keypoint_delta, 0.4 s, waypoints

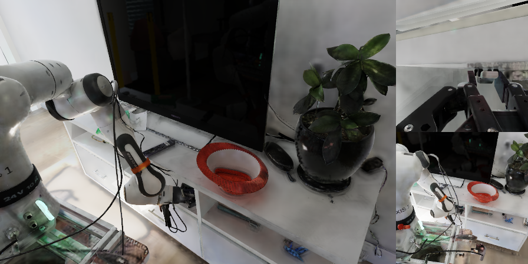R -50 866 820, 87 39 29, -32 1 95, 29. Camera 685, -4 54 84, 100 8 0

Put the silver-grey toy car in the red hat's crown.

R500501500490501528508500474
